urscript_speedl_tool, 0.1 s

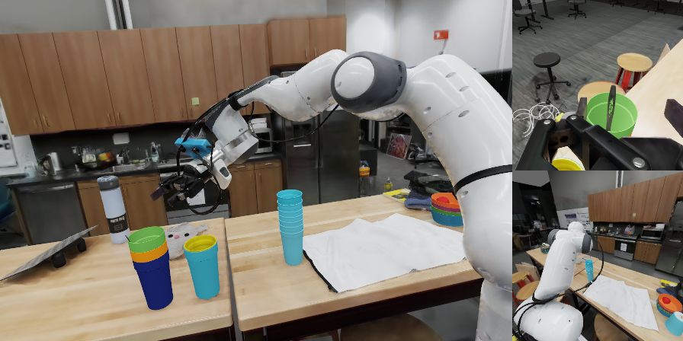R -275 221 650, -62 32 -72, -75 0 66, 88. Camera 491, -2 24 97, 100 9 0

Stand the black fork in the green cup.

speedl(in_tool([0.000, 0.000, 0.000, 0.00, 0.00, 0.00]), a=5)
rq_move(0)
